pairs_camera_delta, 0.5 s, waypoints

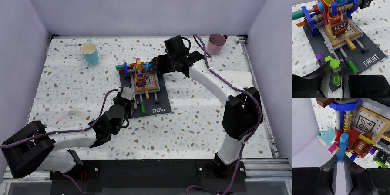R 29 -143 948, -35 -13 93, 13 97 18, 15. L -67 12 946, 33 -67 66, 94 30 -16, 18. Camera 949, 0 -48 -88

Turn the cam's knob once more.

R: position x=-3 y=-37 z=+2 rotation rx=+1.0 ry=-1.9 rz=-0.1 grip=-15 | L: position x=+0 y=+0 z=+0 rotation rx=+0.1 ry=+0.1 rz=-0.1 grip=-18
